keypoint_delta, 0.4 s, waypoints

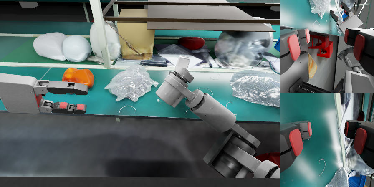R 223 540 650, 21 64 74, 26 -77 59, 106. L -258 463 401, 93 32 18, 32 -95 -1, 106. Base. Head 0 46. Camera 601, 0 72 69, 100 0 0

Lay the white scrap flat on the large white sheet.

R506470490485492512464494507 L500500500 B500500500
